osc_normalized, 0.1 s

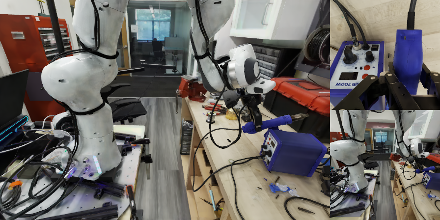R 635 92 120, 38 -12 -92, 26 97 -2, 39. Camera 209 -477 480, 4 89 -45, 100 -4 3

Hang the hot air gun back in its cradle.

[0.000, 0.000, 0.000, -0.004, -0.003, -0.006, 1.00]
